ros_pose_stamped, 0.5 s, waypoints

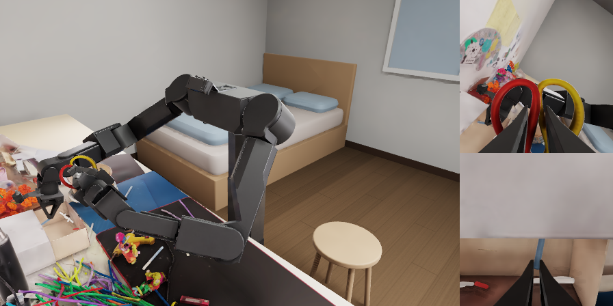R 519 -332 73, 18 1 -98, -2 -100 -1, 6. L 457 -108 306, 11 -97 21, -86 1 50, 19. Camera 684 778 730, -61 -67 -41, -74 67 0
right_pose: {position: {x: 0.5193, y: -0.3318, z: 0.0727}, orientation: {x: -0.996, y: 0.010, z: -0.090, w: 0.006}}
right_gripper: {position: 0.0063}
left_pose: {position: {x: 0.4570, y: -0.1076, z: 0.3062}, orientation: {x: 0.562, y: -0.279, z: 0.421, w: 0.655}}
left_gripper: {position: 0.0195}

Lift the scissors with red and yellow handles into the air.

right_pose: {position: {x: 0.5115, y: -0.3367, z: 0.0266}, orientation: {x: -0.997, y: 0.009, z: -0.072, w: -0.003}}
right_gripper: {position: 0.0000}
left_pose: {position: {x: 0.4569, y: -0.1077, z: 0.3061}, orientation: {x: 0.562, y: -0.279, z: 0.421, w: 0.655}}
left_gripper: {position: 0.0000}
